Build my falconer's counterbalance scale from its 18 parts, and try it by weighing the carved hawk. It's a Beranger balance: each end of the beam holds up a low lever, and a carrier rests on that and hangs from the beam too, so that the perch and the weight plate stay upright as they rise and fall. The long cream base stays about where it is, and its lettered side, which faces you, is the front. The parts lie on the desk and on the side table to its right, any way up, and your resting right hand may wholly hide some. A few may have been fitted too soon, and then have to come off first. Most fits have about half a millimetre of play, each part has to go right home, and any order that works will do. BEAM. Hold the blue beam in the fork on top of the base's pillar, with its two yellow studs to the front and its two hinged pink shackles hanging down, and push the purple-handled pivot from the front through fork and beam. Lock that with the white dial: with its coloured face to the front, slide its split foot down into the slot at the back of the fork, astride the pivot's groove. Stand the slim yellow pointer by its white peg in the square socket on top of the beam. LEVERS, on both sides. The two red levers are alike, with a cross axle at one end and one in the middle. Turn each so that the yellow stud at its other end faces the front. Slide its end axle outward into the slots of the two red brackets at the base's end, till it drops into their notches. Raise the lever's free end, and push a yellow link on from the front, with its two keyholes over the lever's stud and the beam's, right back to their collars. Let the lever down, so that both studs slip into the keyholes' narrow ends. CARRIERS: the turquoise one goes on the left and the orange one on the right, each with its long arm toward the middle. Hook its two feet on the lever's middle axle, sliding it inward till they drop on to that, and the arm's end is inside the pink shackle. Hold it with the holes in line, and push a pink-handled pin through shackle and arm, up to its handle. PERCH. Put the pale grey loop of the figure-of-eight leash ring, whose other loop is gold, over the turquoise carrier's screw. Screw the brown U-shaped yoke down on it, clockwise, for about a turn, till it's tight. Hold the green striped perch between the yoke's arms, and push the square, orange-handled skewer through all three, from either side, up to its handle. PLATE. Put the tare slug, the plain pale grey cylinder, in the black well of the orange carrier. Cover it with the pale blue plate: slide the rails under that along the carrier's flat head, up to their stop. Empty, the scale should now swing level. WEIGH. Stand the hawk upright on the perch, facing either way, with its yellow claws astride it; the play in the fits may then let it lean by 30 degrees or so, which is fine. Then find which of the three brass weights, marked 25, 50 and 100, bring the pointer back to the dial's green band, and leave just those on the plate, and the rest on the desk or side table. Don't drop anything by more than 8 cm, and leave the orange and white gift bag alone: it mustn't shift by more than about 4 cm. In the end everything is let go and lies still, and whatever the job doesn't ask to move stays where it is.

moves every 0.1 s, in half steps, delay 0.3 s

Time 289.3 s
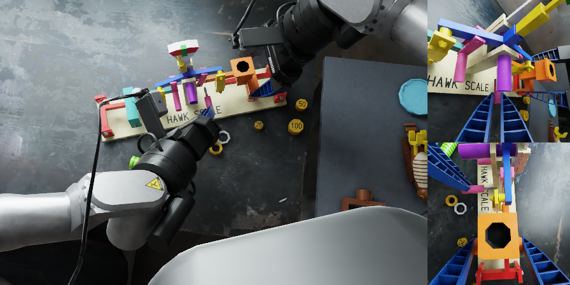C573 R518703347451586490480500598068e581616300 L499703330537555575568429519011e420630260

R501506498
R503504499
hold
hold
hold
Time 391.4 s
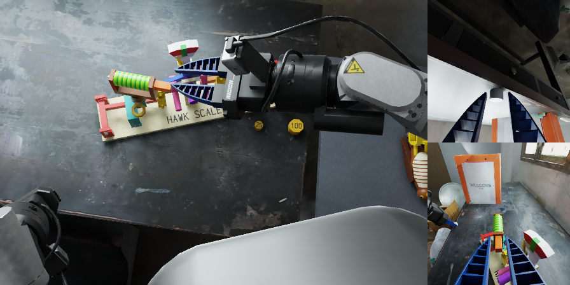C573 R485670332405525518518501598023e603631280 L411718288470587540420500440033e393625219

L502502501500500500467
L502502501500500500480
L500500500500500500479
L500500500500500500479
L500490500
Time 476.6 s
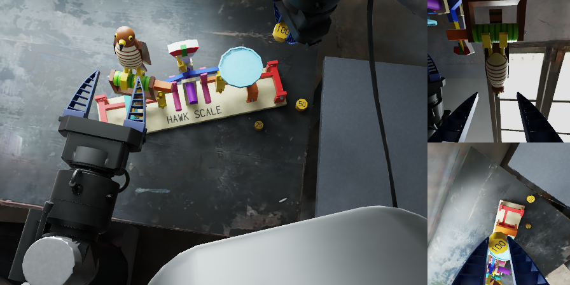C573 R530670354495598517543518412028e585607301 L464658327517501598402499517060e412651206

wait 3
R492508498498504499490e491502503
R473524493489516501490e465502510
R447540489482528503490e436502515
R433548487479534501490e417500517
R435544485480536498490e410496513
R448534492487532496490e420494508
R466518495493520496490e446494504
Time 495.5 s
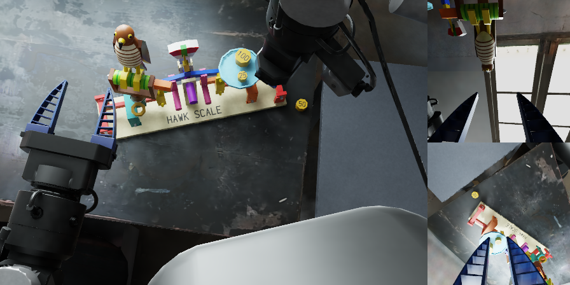C573 R527667331499600501437500422025e587597301 L456648318518501598402499518060e403640197

hold
hold
hold
hold
hold
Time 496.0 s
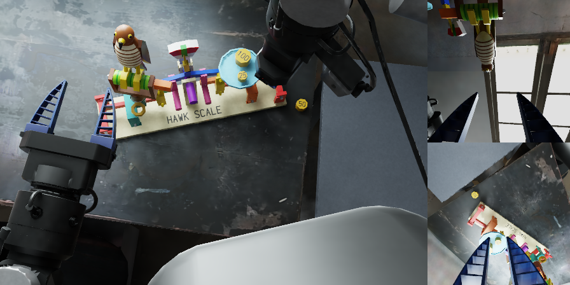C573 R527667330499600501437500422025e587597301 L456648318517501598402499518060e403640197

hold
hold
hold
hold
hold
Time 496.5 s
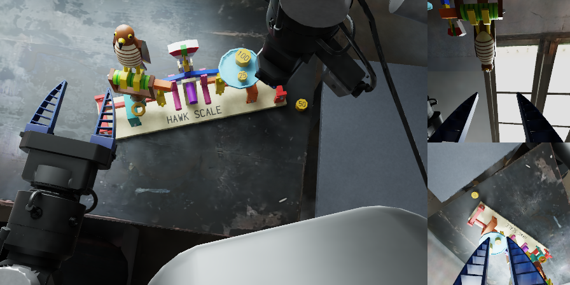C573 R527667330499600501437500422025e587597301 L456648318517501598402499517060e403640197

done
